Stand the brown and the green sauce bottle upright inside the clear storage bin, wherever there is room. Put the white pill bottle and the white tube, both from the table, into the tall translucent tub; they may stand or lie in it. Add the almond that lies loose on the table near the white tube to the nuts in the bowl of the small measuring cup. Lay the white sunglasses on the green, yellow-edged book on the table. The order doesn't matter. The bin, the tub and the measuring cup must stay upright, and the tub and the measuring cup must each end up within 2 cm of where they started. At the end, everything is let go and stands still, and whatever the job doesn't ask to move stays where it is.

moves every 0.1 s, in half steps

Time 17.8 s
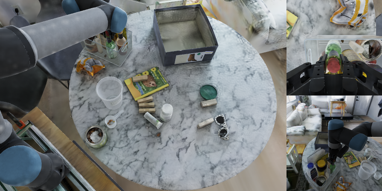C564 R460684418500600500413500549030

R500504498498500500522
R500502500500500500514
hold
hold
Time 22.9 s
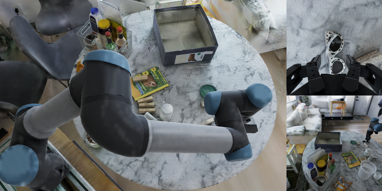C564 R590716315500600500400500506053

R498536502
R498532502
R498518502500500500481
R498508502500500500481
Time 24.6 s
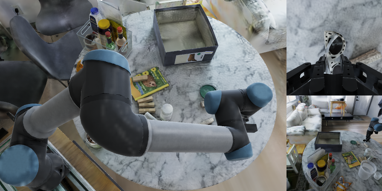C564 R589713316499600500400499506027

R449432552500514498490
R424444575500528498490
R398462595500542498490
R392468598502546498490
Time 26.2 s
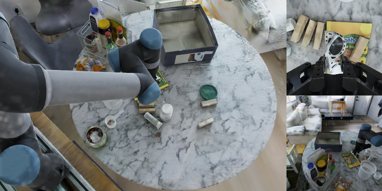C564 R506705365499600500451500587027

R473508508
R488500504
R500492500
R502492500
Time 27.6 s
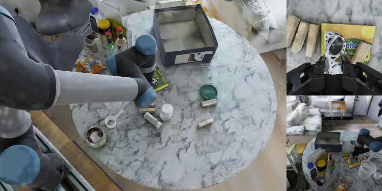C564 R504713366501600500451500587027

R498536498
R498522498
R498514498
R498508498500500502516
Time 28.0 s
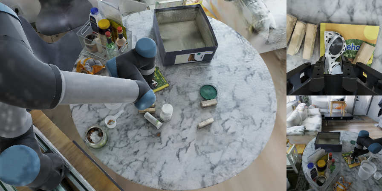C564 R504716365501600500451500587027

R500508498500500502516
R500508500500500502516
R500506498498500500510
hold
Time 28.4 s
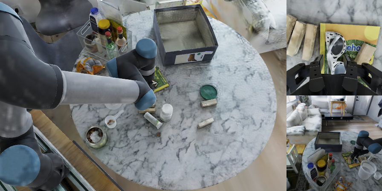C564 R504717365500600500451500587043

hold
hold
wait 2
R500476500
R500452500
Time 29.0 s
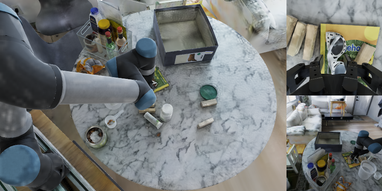C564 R504715365500600499451500587043

R508418487500510500500
R518402473500520500500
R540396440502540500512
R557402415502550498512
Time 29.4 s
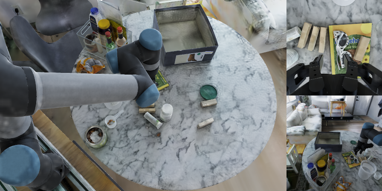C564 R508699358499600500465500594049

R570416391502558498519
R573424387500556498508
R569440389500550500512
R565450398500542500505
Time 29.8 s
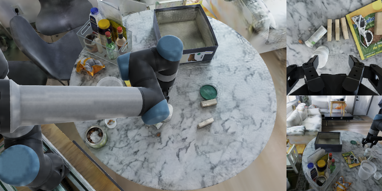C564 R520687338499600500499500600065

R548474425500522498505
R533492447500508498500
R515500476
R507500489
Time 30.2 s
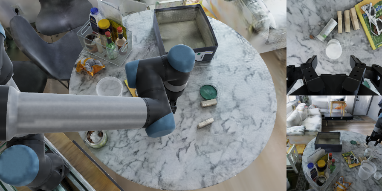C564 R526686329500600500505500600068

hold
hold
R500518500
R500538500
R498560500
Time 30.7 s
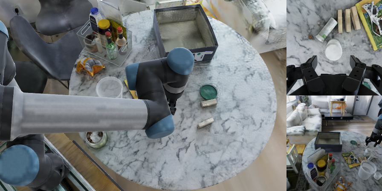C564 R526690329500600500505500600068

R498566500
R498556500
R498542500
R498528500
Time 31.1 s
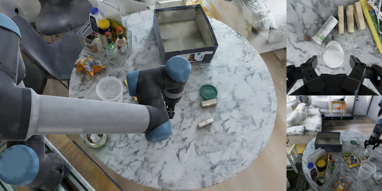C564 R526699329500600500505500600068

R498526500
R498516500500500500482
R498508500500500500482
R498502500500500500477
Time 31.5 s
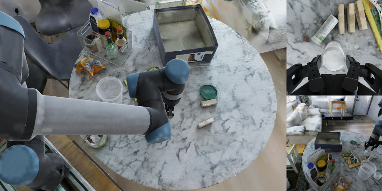C564 R526701329500600500505500600050

R498500500500500500492
R498500500500500500460
R498498500500500500460
R498498500500500500460
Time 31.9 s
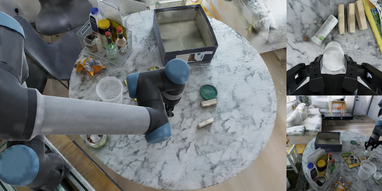C564 R526701329500600500505500600042

R498500500500500500460
R498500500500500500460
hold
R498476500
R498450500
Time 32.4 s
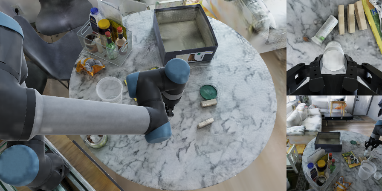C564 R526699329500600500505500600042

R483410506
R467388513
R435380523
R414386532
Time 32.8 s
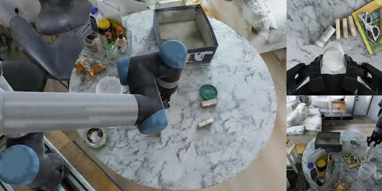C564 R518681332500600500505501600042

R392400539
R384410540
R377426541
R373434542
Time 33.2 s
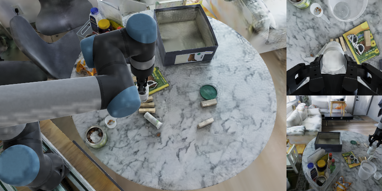C564 R496665339500600500505500600042

R367450543
R363460543
R367482543
R372494540
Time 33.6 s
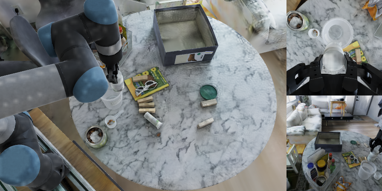C564 R472660347500600500505500600042

R405512529
R436518519
R473516508
R488504504
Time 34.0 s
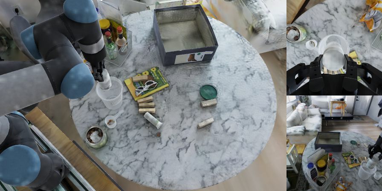C564 R461662351500600500505500600042

hold
hold
R500518498
R502538498
R502566498
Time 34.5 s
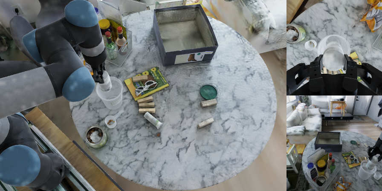C564 R461667351500600500505500600042

R502578500
R502588500
R502588500
R502584498
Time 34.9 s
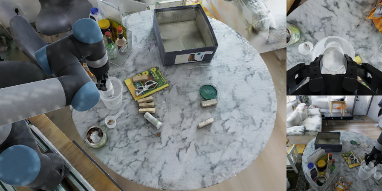C564 R461682351500600500505500600042

R500580498
R500558498
R500542500
R502526500
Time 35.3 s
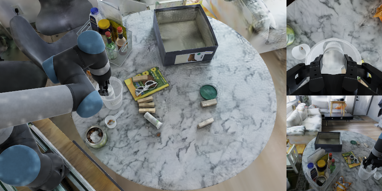C564 R461692351500600500505500600042

R500526500
R500516498
R500508498
R500502500500500500514
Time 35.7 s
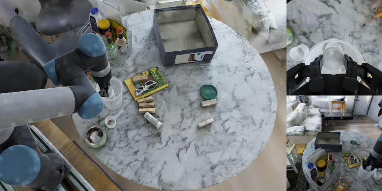C564 R461695350500600500505500600042

R500502500500500500507
R502502500500500500507
hold
hold
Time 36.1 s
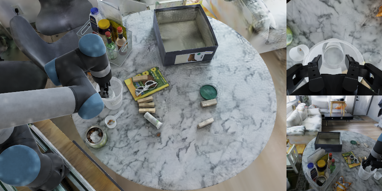C564 R461695350500600500505500600049

hold
hold
R500478500
R500454500
R509438495
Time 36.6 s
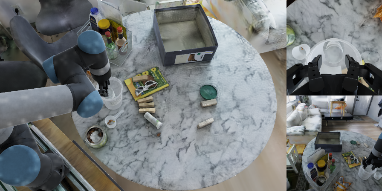C564 R461690350500600500505500600049

R519436489
R552452469501506508500
R578466453502512516500
R604492437507528537500
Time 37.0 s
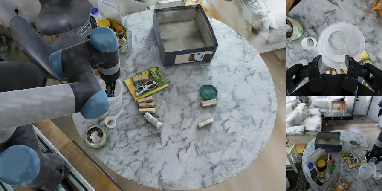C564 R471683344492600501510500599049

R610506432510540555500
R615524429517548566500
R615532429519546566500
R614542432527546563500
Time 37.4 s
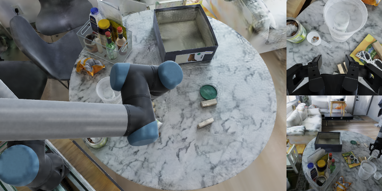C564 R492688331456588518538500592049

R612546432531546562500
R608552435536548558505
R608556435538548555505
R601558440530534538505
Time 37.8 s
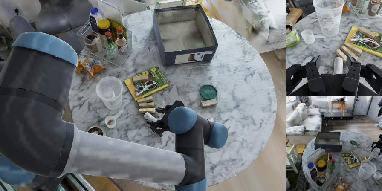C564 R512697319439560551564500577054

R595558442519520524500
R565550461507506507500
R543544476
R515524492
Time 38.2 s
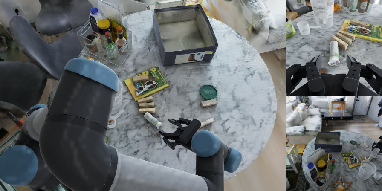C564 R523706312438553558568500573054

R508510497
hold
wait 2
R493514507
R484528514
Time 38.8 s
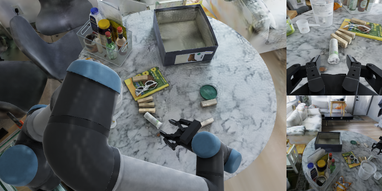C564 R523708313438553558568500573054

R475542522
R473548526
R477542521
R482532517
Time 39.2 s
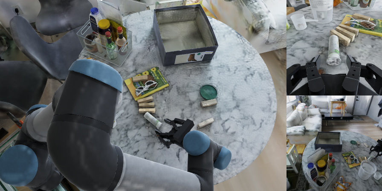C564 R519716316438553558568500573054

R488522512
R488520514
R491512509500502502483
R493506507500502502483
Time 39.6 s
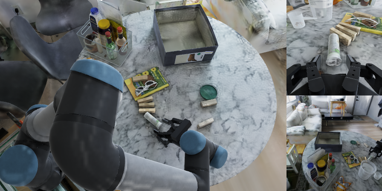C564 R517718317438553558569500573046

R497500505500500502478
R496500503500500500492
R498500502500500500463
R498500502500500500469
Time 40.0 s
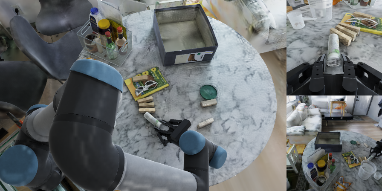C564 R517718318439553558569500573031

R500498502500500500469
R498500500500500500469
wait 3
R500476500
R500454500
R496416503488492489490
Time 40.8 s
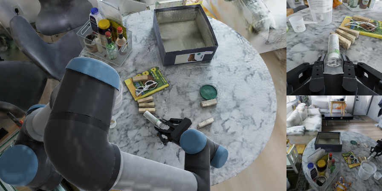C564 R517713318438553558569500573031

R493392505479486479490
R482374513466474458490
R472374518460470445490
R454380531457466435490
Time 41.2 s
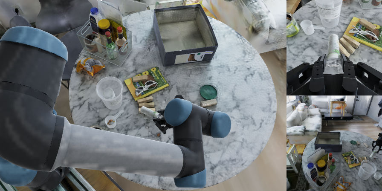C564 R513692320449579535556500583031

R443386540459466435490
R428398550464464432490
R423404555468464430490
R415416560472466427490
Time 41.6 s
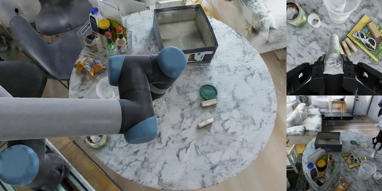C564 R501674329485599506536500593031

R412422565474468427490
R404436568480466426490
R401446570484466426490
R404468568489470435490
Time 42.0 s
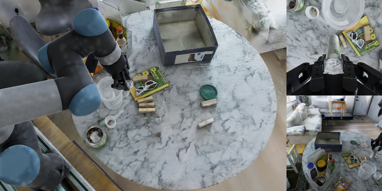C564 R483663342531595495515500599031

R410482563494474444490
R434504546497484466490
R452516531500492482490
R480516513
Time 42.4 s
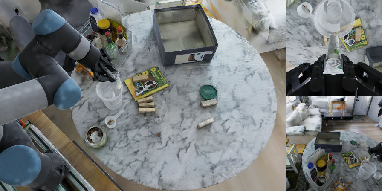C564 R472664350551586497506500600031

R491506505
hold
hold
R496520501
R494540501
